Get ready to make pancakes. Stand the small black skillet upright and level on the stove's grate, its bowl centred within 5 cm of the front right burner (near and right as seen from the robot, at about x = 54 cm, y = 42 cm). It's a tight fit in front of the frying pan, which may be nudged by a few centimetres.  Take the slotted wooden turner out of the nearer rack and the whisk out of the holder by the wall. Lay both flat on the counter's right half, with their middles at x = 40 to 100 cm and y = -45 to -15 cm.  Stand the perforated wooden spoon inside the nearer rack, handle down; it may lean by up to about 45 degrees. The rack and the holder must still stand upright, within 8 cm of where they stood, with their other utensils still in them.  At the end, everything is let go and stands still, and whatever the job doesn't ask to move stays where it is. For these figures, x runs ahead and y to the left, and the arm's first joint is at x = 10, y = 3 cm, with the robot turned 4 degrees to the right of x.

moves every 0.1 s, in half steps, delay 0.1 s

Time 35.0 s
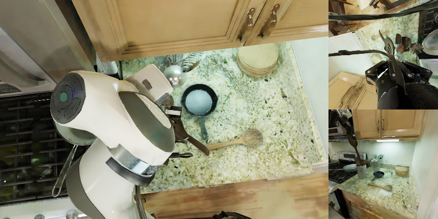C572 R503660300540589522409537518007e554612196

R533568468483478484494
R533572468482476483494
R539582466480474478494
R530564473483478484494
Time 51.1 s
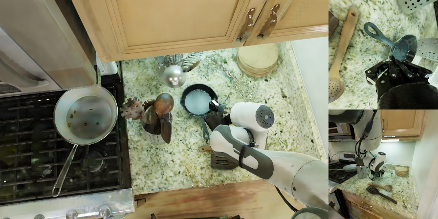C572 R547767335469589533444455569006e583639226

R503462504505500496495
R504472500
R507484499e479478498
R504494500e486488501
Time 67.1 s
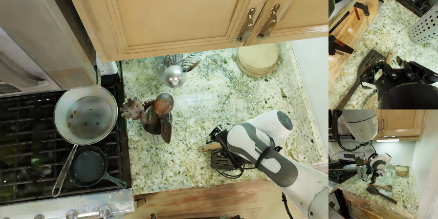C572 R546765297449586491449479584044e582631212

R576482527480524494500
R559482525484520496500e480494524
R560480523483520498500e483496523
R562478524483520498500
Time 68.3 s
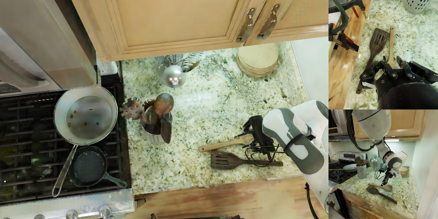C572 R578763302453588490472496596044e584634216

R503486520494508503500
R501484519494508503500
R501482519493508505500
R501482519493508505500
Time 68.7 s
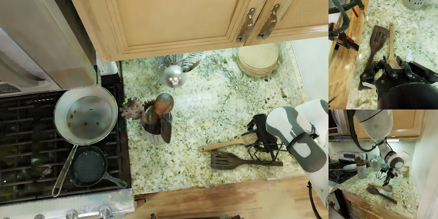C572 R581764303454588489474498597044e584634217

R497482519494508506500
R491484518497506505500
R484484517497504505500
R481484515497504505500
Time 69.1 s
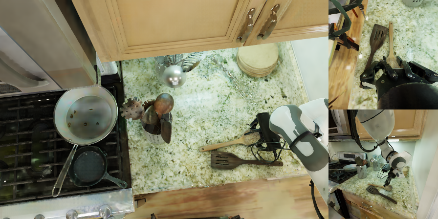C572 R583763303453588489476499597044e584635217

R481484515497504505500
R481484515497504505500
R484486512
R491490509
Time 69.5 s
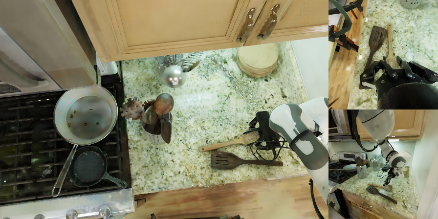C572 R582762305452587489477499597044e584635218

R496494503
hold
R502500496
R502500496
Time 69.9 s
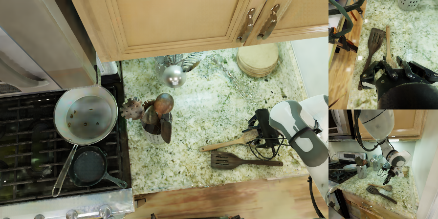C572 R581762306451587489478500598044e584635219

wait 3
R485524494
R469550490
R469552490
R469560495
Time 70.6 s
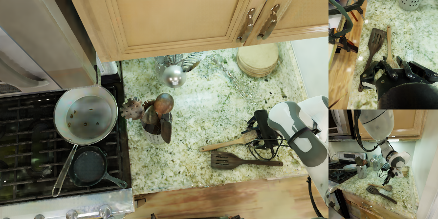C572 R579763304451586488478501597044e584636219

R472560496
R478558499
R479554500
R487542502
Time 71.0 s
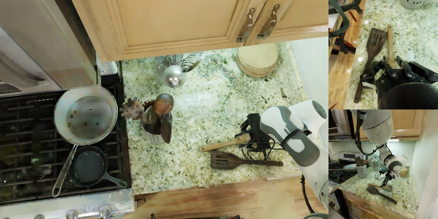C572 R575770303450585488478501598044e585638221

R495530502
R501522503503500495460
R503518504503500495460
R503516504503500495460
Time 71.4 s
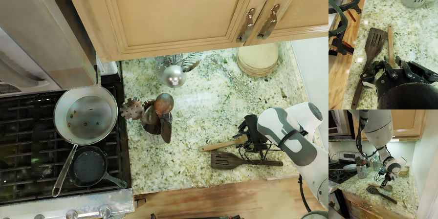C572 R573772303449585488478501598035e585639221

R503516504503500495470
R499516502503500495480
R500514500502500496484
R500514500502500496484
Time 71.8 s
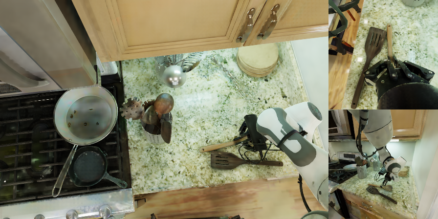C572 R574772303450586488478501598016e585639221

R500514500504500497484
R500514500
R500514500
R500514500
R500514500
R500504500
R500492500
R500472500
R500450500
R500452496e474464486
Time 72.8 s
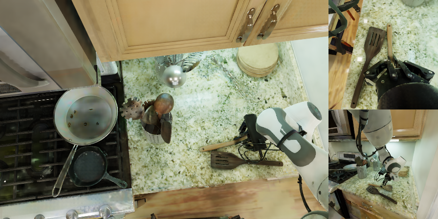C572 R574772304451586489478500598016e585638221

R499458493e475468487
R495468488
R491476488
R491480488
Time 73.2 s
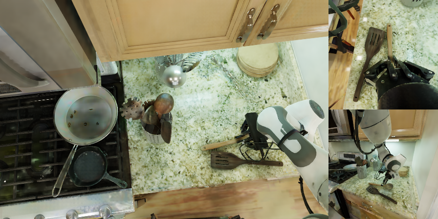C572 R575769305453588490478500598016e583636220

R490480490
R493482492
R496484491
R498488495
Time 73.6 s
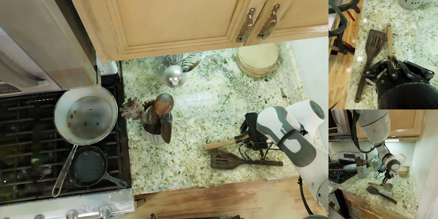C572 R574767304452587490479500598016e582635220

R500494496
hold
hold
hold
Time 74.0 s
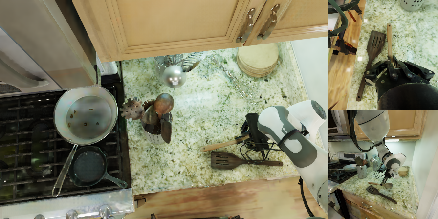C572 R574766303451587489478500598016e581634219

R498502504
R498502504
R498502504
R500504504
R501504503
R501504503
R501504503
R481486519497512489490
R461468534494524478490
R443454547492536468490
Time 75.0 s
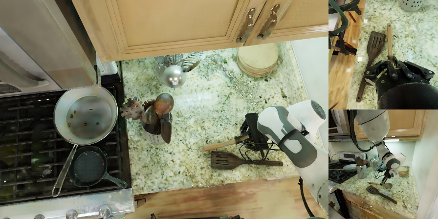C572 R573766304451587490480501598016e580633220

R435444549492540459490
R435440545492540452490
R441438538494540449490
R449440532497540446490
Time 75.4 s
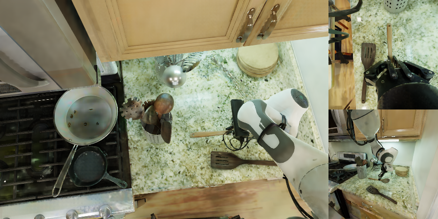C572 R562759313463592493499507600016e570627222

R458444527498538444490
R469448520499536443490
R474448515502534442490
R479446514505534444490
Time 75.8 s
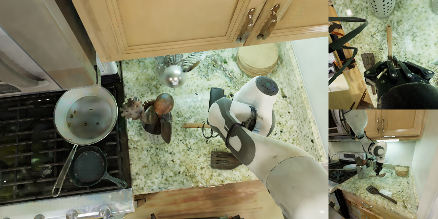C572 R552751317484598494518509598011e556620222

R480444512508534443493
R481438510510534444500
R500500500500500500500
R500500500500500500500
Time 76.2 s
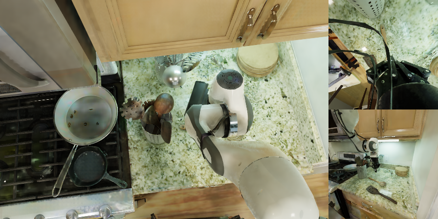C572 R546745319507600495534502594000e546617221

R516510500499498506500
R514510503
R503506506
R498500508
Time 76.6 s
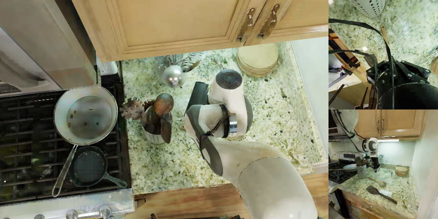C572 R547745318506600494534504594000e545617220

R497498510
R499498511
R499498511
R499498511
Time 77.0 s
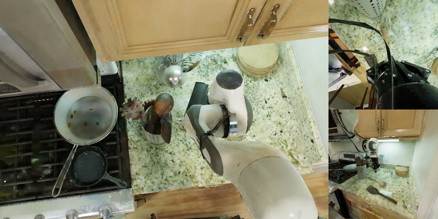C572 R547746318505600494534504594000e545617221

R513498493510496515514
R525498475514492528508
R543506457519488537513
R555510444519488540500
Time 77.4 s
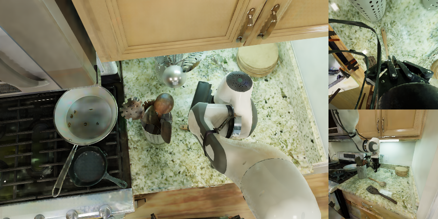C572 R547745319494600498531503595011e546616219

R553522449518486539514
R543532457518486539508
R533550477515484540515
R524564493515484544508
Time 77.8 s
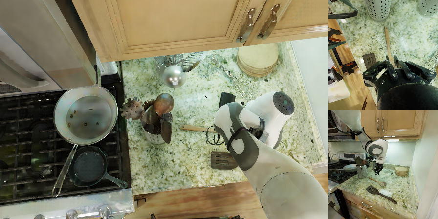C572 R557748313472596506524501597026e551616216

R515582510511482547516
R508590527509482550509
R500568530505486541507e614582546
R489562533503490536500e593580546
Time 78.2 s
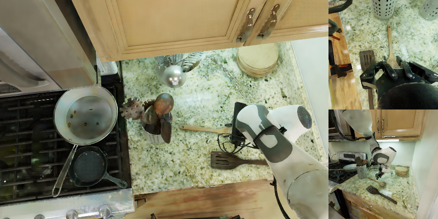C572 R561759312454588509516499599043e565623219

R482554529503490529500
R477548526501490523500
R479532518498492517500
R477526513497494510500
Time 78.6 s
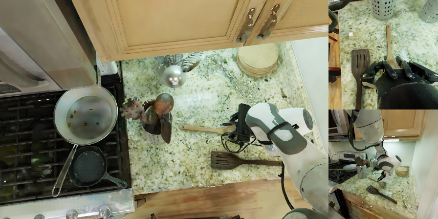C572 R560768315442581509513498599042e577633224

R478520506496496507500
R478518502496496503500
R479516500
R487512500
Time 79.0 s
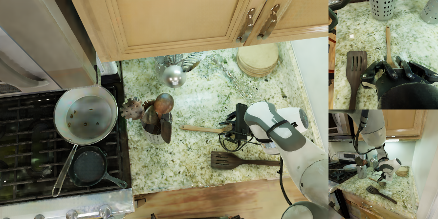C572 R557771317439579508512498599042e579637227

R488514501
R490516501
R490520501
R490520501
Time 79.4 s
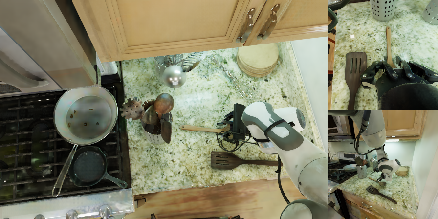C572 R555773317439579508511499599042e580638228

R493516501
R495510502
R497506501
R500506500
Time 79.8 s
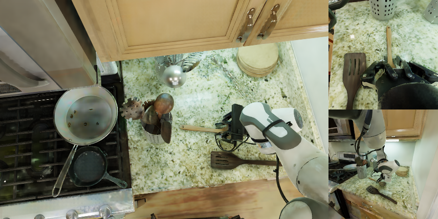C572 R554774317439579508511499599042e580639229

R500504500
R500504500
R500504500
R500504500
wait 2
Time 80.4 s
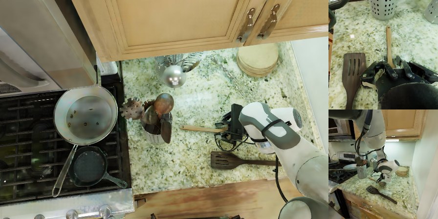C572 R554775317439579508510499599042e580639229

hold
hold
hold
hold
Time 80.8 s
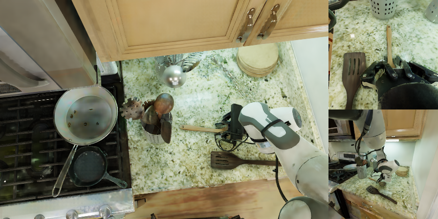C572 R554775317439579507510499599042e580639229

hold
R498500499499500502460
R498500499499500502460
R498500499500500500461
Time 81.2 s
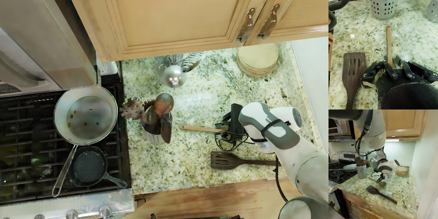C572 R554775317439579507511499599034e580639229

R497502496500500500471
R497502496500500500476
R497502496500500500476
R497502496500500500476
R497502496
R497502496
R497502496
R497502496
R497490496
R496480498
R496460498
R496438498
R499440497
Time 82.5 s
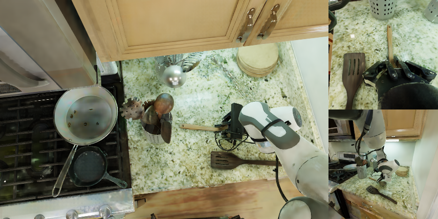C572 R554774318440579507511499599025e580639229

R499446493
R500458487
R499466486
R498470487
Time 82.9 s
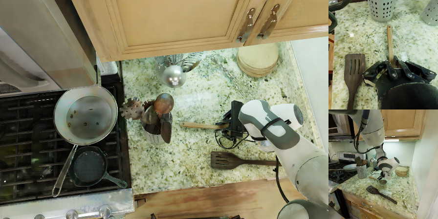C572 R554771319441580508511498599025e578636228

R497470489
R498472492
R498480495
R497488496
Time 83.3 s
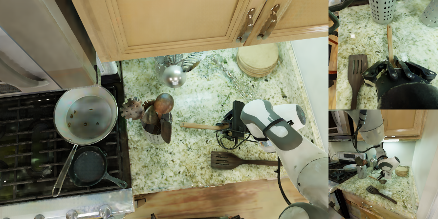C572 R554768317440579507511499599025e577635227

R498496499
hold
R499504502
R501504503
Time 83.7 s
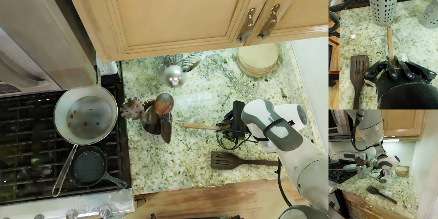C572 R554767317440579507511500599025e576633226

R501504503
R501504503
R501504503
R501504503
R501504503
R501504503
R494486511496506486490
R489470517492512473490
R484454521489518458490
R481442519486520447490
R484436509485520440490
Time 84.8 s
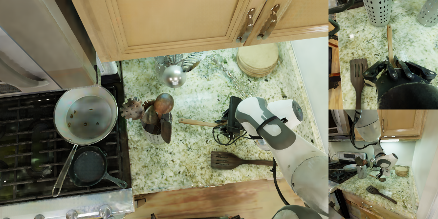C572 R552764320446584507517502598024e571631226

R488432505484522437490
R493430501487522436490
R498428499489522437490
R498426499490522438490
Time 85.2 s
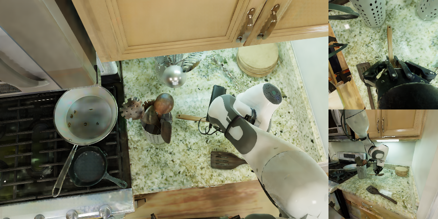C572 R547755322471596503527506596024e555622225

R497424496491522441490
R494418490493520442490
R491412488495518443490
R487404491498512440490
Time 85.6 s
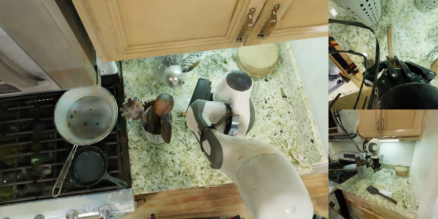C572 R544745322499600499538502593024e543617221

R481396492501506439490
R477388492505500439490
R473380492507496440490
R467372489510490439490
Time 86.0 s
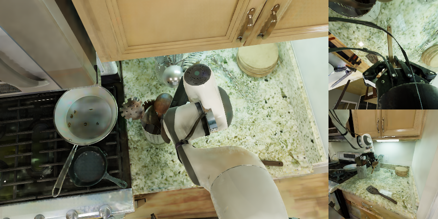C572 R540732319527596497539492592024e534613215

R464366487512488440490
R461360484514482444490
R460358481515476447490
R460358481515470451490
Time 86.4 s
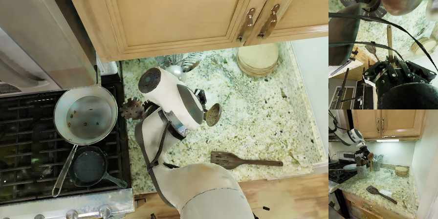C572 R533715316552585503528480594024e527611207

R461360479516466454490
R460368478516460458490
R458372477513454459490
R451380478508450464490e483500389
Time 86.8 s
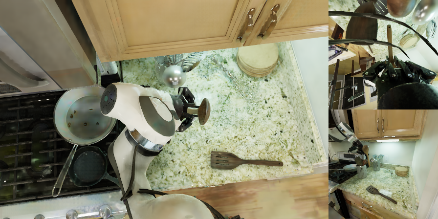C572 R525697313566573518508470595024e521609194

R443386479507446465490e491502391
R432396484504444471490
R427404488503442474490
R421418494498442478490
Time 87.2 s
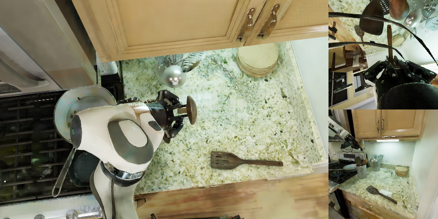C572 R515682310569563535480469593024e518610181

R419430499497440480490
R424450502494440481490
R428466502494440481490
R438488501490440481490
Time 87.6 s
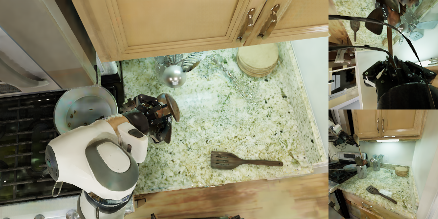C572 R502674308562559551454476585024e519611171

R445504500488440480490
R456518501486444479490
R465526502488448480490
R471522503491458484490
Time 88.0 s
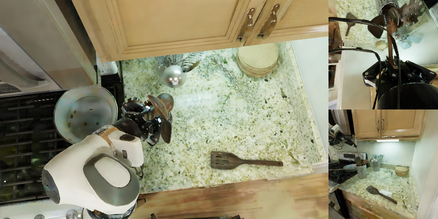C572 R494676307553559561432487572024e521611167

R478520504493464487490
R481514506495470488490
R485510508496474491490
R484506509496476491490
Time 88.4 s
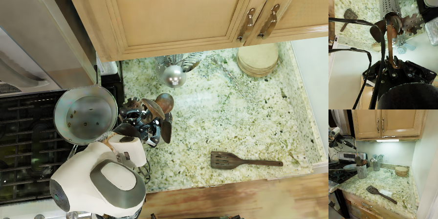C572 R492681306547561564422495562024e522611166

R484504509498478492490
R483506511498478492490
R481508510497478494490
R483504511498480495490
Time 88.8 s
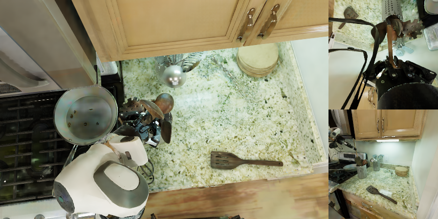C572 R492684306545561565418500557024e523611166

R484498512500484496490
R485494510502486496490
R485492510503488499490
R485492510503490499490
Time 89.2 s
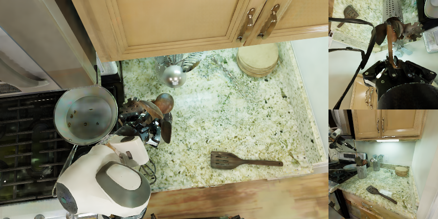C572 R491685306544562565416501555024e523611166

R487492511503490499490
R488492509503492499490
R492496507503494499490
R496500503
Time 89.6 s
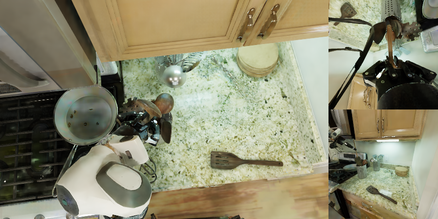C572 R490684307542561568414501552024e524611166

hold
hold
hold
hold
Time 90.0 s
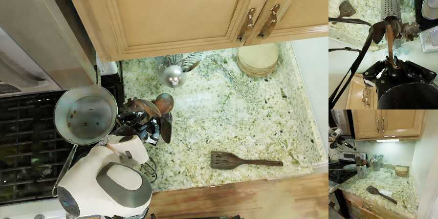C572 R490684308541560568414501551024e524611166

hold
R499522497500496500490
R498546492497492501490
R499572490497494501490
R502590492
R500568496
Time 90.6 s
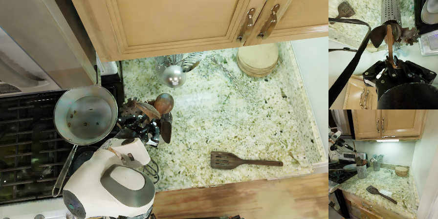C572 R489690307539561569412502547024e524611167

R498572499
R498576504
R500558504
R500570504
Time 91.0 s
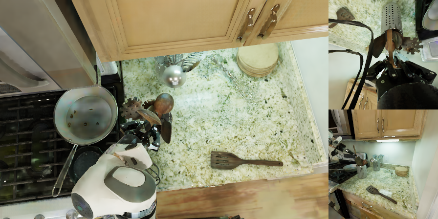C572 R489702306538561569411503546024e523610172

R499574506
R499560506
R500564504
R499558506
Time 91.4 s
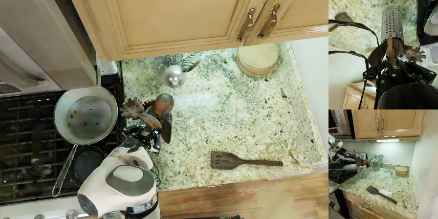C572 R489712305538561569412503546024e521609178

R499554506
R499550506
R499542506
R499534506
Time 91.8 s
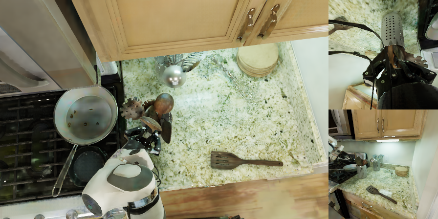C572 R489720305538562569411503546024e520609184

R499522506
R500516509
R500512509
R500514509
